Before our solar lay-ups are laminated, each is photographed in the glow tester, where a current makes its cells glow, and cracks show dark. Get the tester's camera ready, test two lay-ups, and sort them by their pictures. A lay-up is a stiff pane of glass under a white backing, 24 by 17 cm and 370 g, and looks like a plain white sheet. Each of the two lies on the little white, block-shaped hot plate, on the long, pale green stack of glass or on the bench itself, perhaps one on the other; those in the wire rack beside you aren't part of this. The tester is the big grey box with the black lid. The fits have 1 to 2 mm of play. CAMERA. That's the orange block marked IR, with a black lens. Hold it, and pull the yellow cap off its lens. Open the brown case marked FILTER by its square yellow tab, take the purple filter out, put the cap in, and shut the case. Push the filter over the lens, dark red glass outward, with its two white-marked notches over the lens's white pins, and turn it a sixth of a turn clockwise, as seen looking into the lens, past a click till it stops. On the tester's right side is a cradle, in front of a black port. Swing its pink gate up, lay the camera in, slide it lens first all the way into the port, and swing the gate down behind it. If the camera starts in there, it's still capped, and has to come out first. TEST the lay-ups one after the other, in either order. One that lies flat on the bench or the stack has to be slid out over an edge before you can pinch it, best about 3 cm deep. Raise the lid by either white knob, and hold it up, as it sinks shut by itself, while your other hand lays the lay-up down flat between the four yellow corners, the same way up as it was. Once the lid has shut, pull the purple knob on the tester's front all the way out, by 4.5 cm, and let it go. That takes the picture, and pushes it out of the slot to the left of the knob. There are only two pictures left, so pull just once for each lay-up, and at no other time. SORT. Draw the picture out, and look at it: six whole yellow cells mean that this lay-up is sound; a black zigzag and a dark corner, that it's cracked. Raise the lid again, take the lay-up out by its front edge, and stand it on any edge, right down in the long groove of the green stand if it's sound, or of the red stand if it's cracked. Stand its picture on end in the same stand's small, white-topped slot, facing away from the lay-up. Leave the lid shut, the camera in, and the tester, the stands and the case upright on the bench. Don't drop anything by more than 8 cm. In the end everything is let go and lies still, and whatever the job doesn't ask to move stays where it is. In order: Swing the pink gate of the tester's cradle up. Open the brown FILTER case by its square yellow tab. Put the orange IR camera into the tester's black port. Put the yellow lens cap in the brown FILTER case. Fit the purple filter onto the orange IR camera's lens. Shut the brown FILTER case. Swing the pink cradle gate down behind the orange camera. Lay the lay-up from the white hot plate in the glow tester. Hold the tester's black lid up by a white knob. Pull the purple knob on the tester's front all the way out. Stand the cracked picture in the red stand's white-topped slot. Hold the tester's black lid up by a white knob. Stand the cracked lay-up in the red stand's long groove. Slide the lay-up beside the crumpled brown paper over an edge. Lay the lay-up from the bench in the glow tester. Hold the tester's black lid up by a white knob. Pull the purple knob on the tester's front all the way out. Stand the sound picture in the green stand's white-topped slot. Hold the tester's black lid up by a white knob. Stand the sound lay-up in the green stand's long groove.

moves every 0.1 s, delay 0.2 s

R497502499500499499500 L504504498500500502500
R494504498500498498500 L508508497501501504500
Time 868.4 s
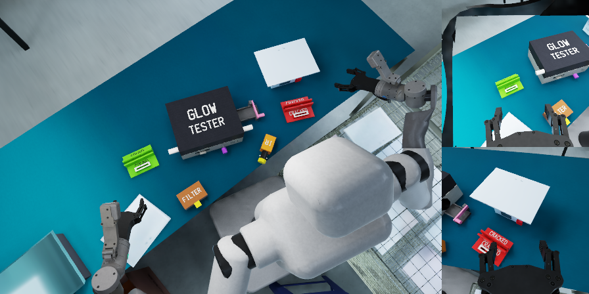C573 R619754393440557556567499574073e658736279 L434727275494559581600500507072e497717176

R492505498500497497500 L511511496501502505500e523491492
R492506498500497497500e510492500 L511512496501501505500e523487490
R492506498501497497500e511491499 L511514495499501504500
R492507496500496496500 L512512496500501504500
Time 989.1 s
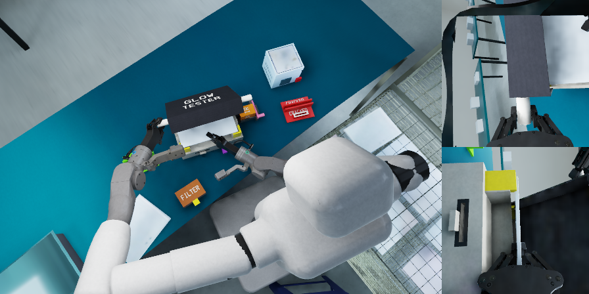C573 R489786348415497553503400498005e615749302 L451749347525544586516586452023e440673224

hold
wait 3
R501494501
R502488502499501498495
R502484502499501498495
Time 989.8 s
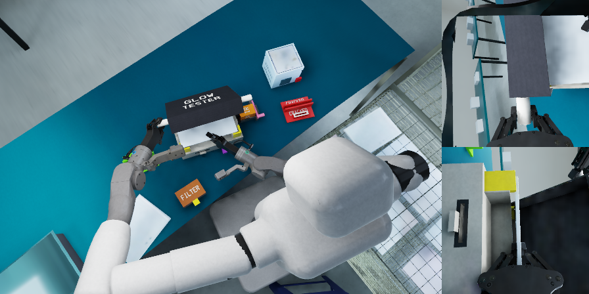C573 R489786348415496553503400498005e615749302 L451749347525544586516586452023e440673224

R502483501499500498495
R501492500
R501500500
R500504500
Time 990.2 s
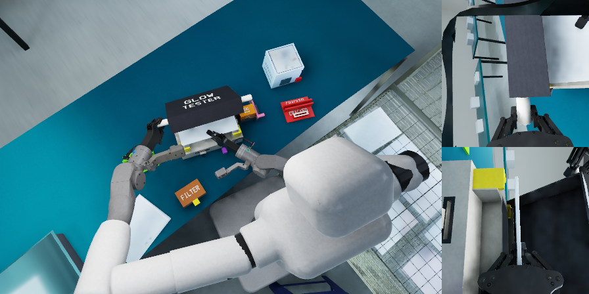C573 R489781348416501554499400500005e619749304 L451749347525544586516586452023e440673224

R499504500
R499504500
R499505500
R499503500
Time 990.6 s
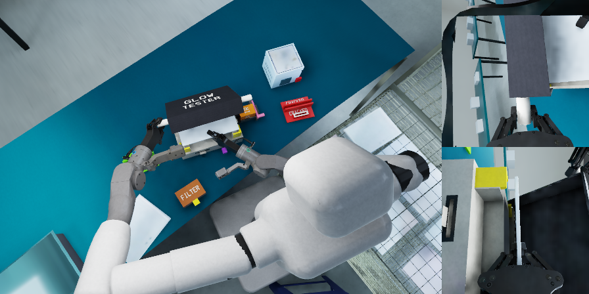C573 R490783348416501554499400500005e619749304 L451749347525544586516586452023e440673224

hold
hold
hold
hold
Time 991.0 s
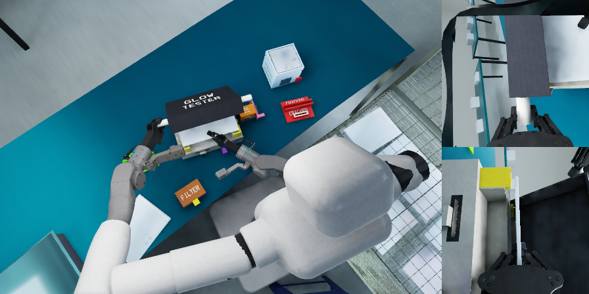C573 R490784348416501554499400500005e618749303 L451749347525544586516586452023e440673224

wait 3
R499501500499500501495
hold
R499503500
R500505499
R500505499
R500506500
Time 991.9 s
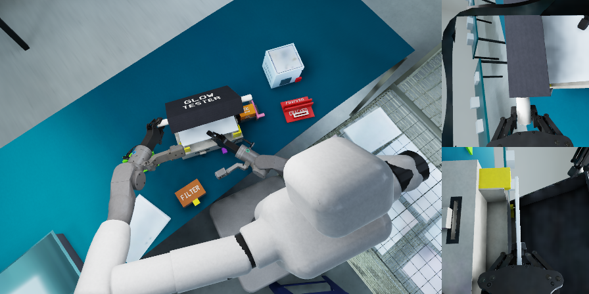C573 R489784348416500554500400500005e618749303 L451749347525544586516586452023e440673224

R500506500
R500505500
R499505500
R499506500
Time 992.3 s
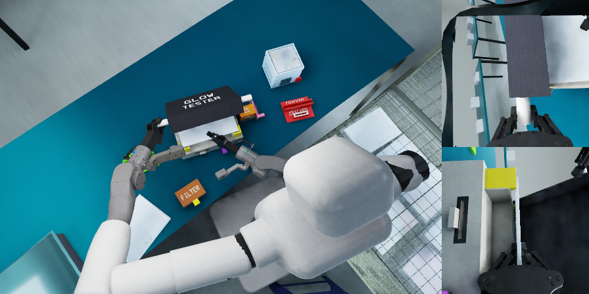C573 R489786348416500554500400500005e617749303 L451749347525544586516586452023e440673224

R500506500
R501506500
R500500500500500500495
hold
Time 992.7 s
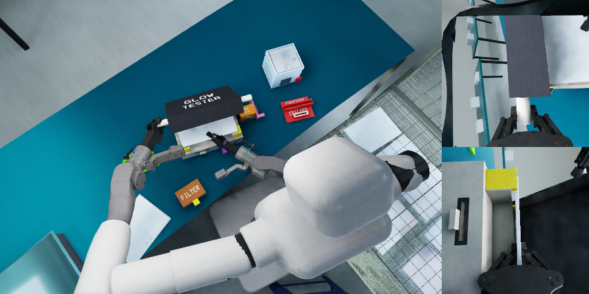C573 R489787348416499554501400500005e616749302 L451749347525544586516586452023e440673224

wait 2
R501502500
R501504500
R501506500
R501508500
R501508500
R502508500
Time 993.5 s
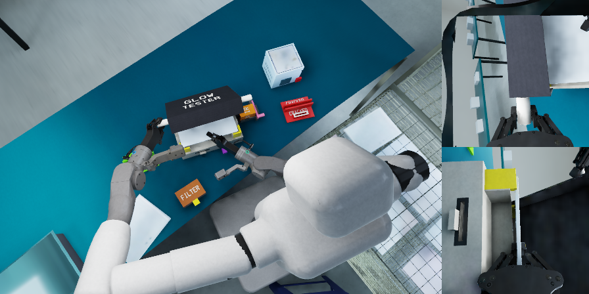C573 R489786348416497554502400499005e615749302 L451749347525544586516586452023e440673224

R500500500500500500495
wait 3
R501494500
R501488500499500498495
R501483500
R501481499499500499495
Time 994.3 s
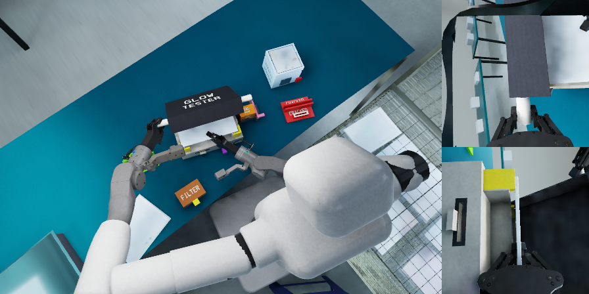C573 R489786348416498554502400499005e616749302 L451749347525544586516586452023e440673224

R501491499
R501500500
R501506500
R499505499
